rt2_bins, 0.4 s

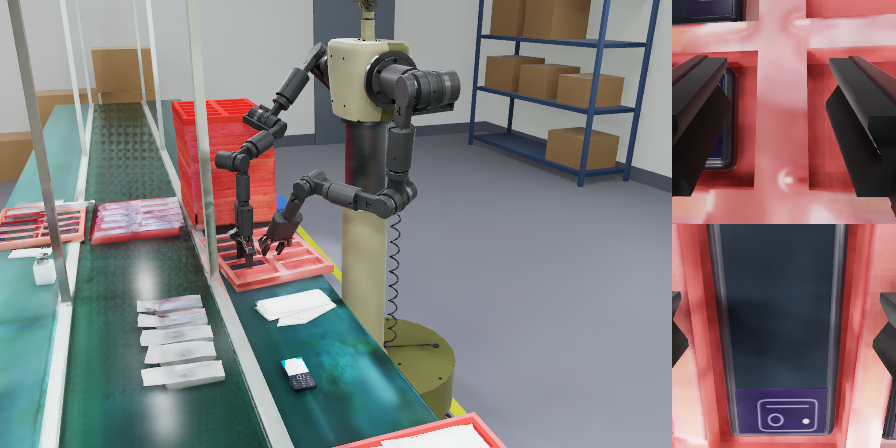R 466 -66 37, 3 1 -100, 13 -99 0, 70. L 369 -79 56, 16 -58 -80, -99 -13 -11, 40. Base. Camera 808 1782 849, -32 -88 -34, -94 34 0

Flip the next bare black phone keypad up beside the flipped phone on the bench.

0 128 128 128 128 128 128 22 128 128 124 127 143 128 118 128 128 128
